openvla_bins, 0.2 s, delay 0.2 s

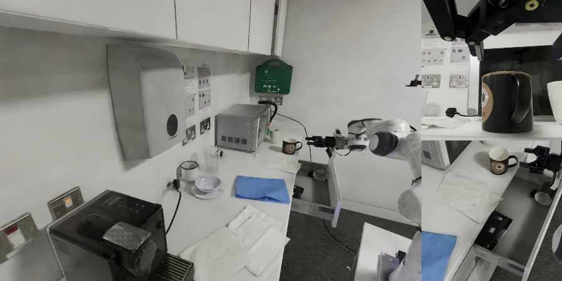R 641 2 1372, -95 -6 30, 30 -36 88, 85. Camera 591, -1 -93 -36

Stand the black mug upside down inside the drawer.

128 128 128 127 128 129 247
